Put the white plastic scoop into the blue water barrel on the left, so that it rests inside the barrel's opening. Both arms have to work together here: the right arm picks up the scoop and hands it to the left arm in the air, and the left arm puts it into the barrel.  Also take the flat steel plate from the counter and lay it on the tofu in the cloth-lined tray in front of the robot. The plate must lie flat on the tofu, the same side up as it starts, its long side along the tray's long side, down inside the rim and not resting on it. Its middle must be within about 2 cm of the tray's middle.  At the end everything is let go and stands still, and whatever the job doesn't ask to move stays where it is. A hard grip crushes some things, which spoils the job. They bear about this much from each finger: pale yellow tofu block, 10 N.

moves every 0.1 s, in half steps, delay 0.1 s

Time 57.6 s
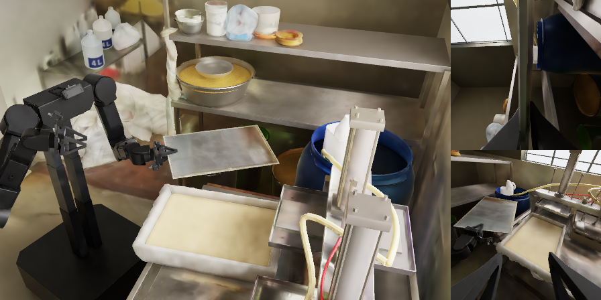C535 R380703550596521521524486404059e287751516 L450766626599494511506600506006e379800688

L476502363495526504494
L475496365494526505494
L476492366494526505494
L477488368494526505494e531486417
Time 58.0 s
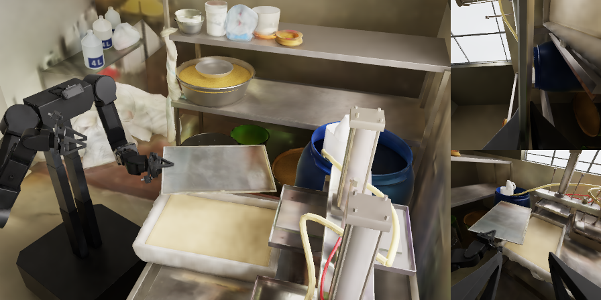C535 R380703550596521521524486404059e287751516 L447770604600496494504600507006e383800678

L476488366493526508494e534482418
L474484367495526506494
L474478370493526508494
L471474370493526508494
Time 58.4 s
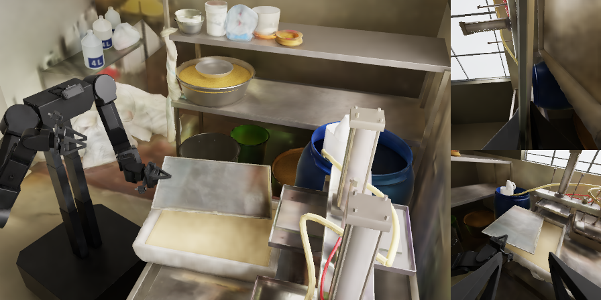C535 R380703550596521521524486404059e287751516 L446772583597500478502600509006e390797666

L472472371496524508494
L473470393493520508494e533468426
L473468413492516506494e533470441
L477466442494512499494
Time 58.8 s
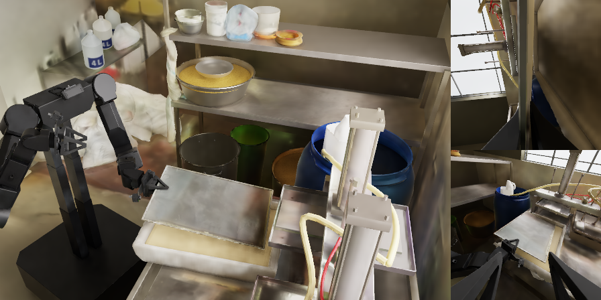C535 R380703550596521521524486404059e286751516 L444773566594507466496599510006e394793657

L482464461492506499494
L483466470490504500494
L481468471490504500494
L480466470490506500494
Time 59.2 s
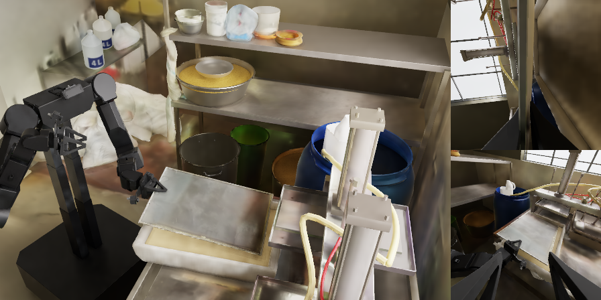C535 R380703550596521520523486404059e286751516 L444772563593507464497599510006e396791654

L480466470490506500494
L485470476493504500494
L483478480494504502494
L485490486
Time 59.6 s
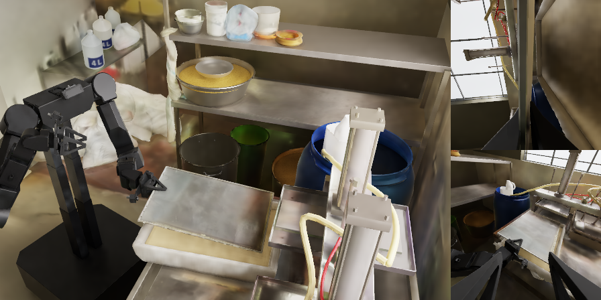C535 R380703550596521520523486404059e286751516 L443769561593505464498600508006e397791653

L491498494
hold
hold
hold
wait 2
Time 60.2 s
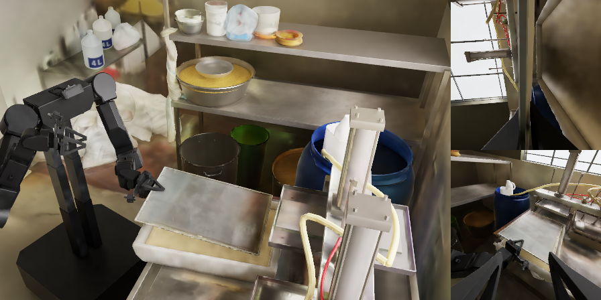C535 R380703550596521520523486404059e286751516 L442768560592505462497600507006e396790652

hold
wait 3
L509510498
L519520496503500500494
L530530493506498501494
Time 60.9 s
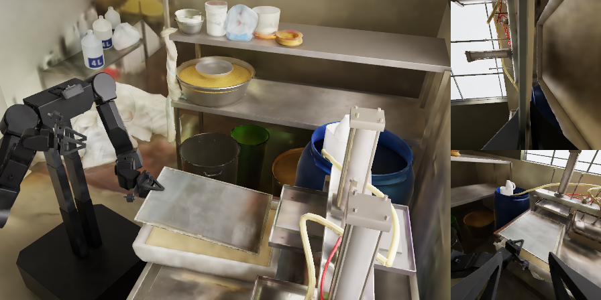C535 R380703550596521520523486404059e286751516 L442768559592505462497600506006e396790651

L538540491510498503494
L536530488507498502494e533482498
L532516486e537478493
L526506485504498495494
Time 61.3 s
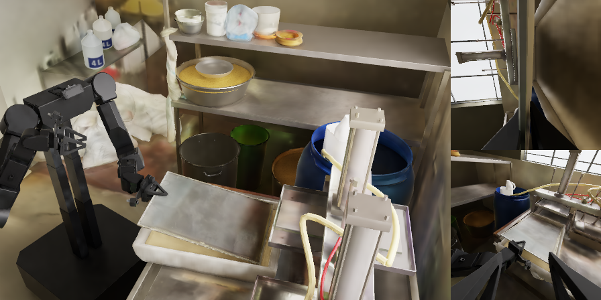C535 R380703550596521520523486404059e286751516 L445773557592509462493599507006e398790651

L526506491502498499494
L525518497501498502494
L523526501500496503494
L524522502498496504494e519492506
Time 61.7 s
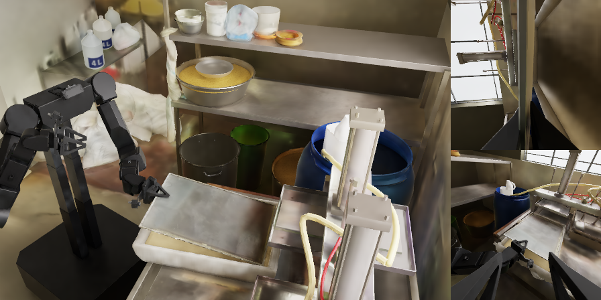C535 R380703550596521520523486404059e286751516 L447773555592508462493600505007e400787649

L521522502498496504494e521490505
L521520502502498499494
L525514504
L526512505502498499494
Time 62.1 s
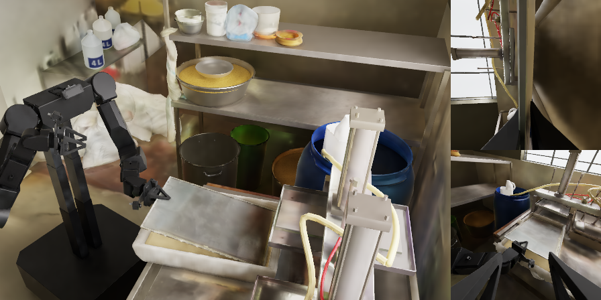C535 R380703550596521520524486404059e286751516 L447775554592510463489599501007e401787649

L528512507
L525510507e523490508
L522512506e522490509
L520514507505498496494
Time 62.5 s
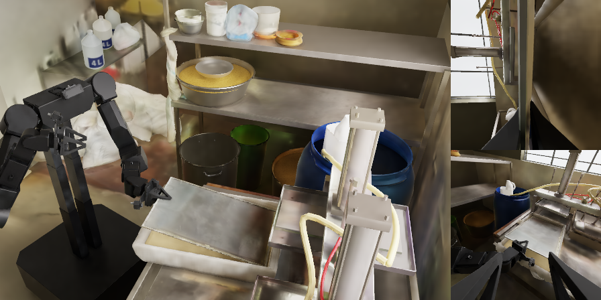C535 R380703550596521520524486404059e286751516 L449775554592510463489599499007e402786649

L516516505505498496494
L515512506506500498494
L515512506506500498494
L512510506
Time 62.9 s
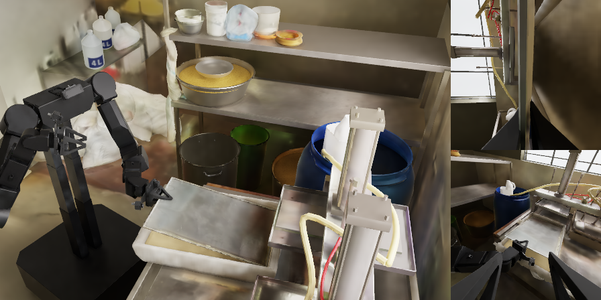C535 R380703550596521520524486404059e286751516 L450776554592510463489599500007e403786649

L509506506
L506504501
L504504502
L504502502
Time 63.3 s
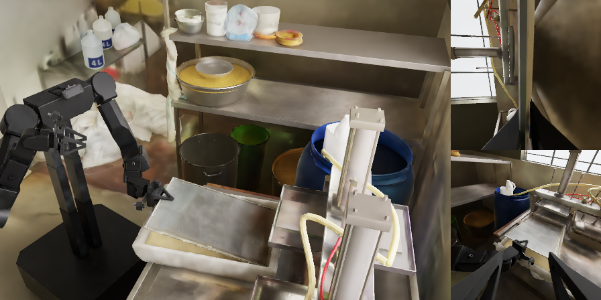C535 R380703550596521520524486404059e286751516 L451777554592510463490599501006e404786650

hold
hold
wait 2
L499502498501502504514
L499502498503504510500
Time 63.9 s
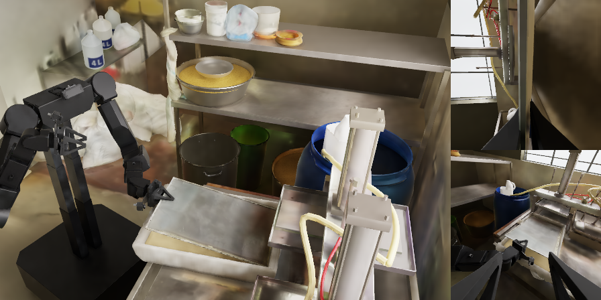C535 R380703550596521520524486404059e286751516 L451777555592510463490599501007e404786650

L496504498505508526514
L494518502509510538500
L492520503509512538517
L492516503507512537516e514492502
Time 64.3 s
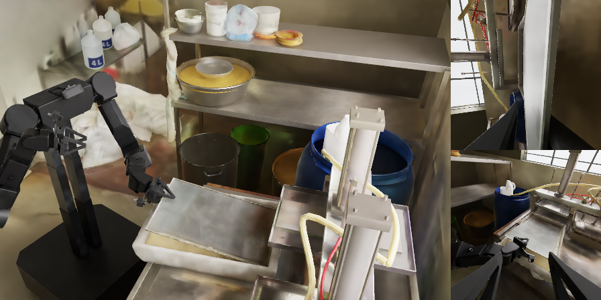C535 R380703550596521520524486404059e286751516 L452777554588524460476597506022e405784649

L486522501506512535515e512494503
L487526502506512528507
L482542506505510526500
L479550508504508522500
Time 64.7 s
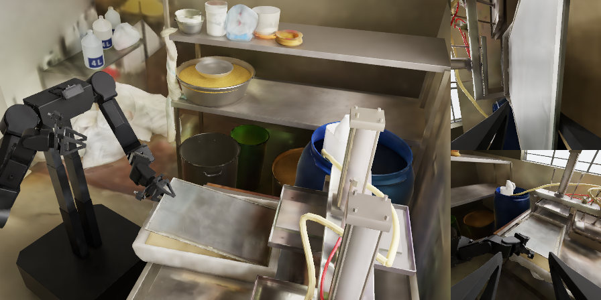C535 R380703550596521520524486404059e286751516 L450776553577543453456589510044e408782649

L473554507504510522500
L469560508504510522500e492516523
L468554511505508516500e492516523
L468548514506506511500
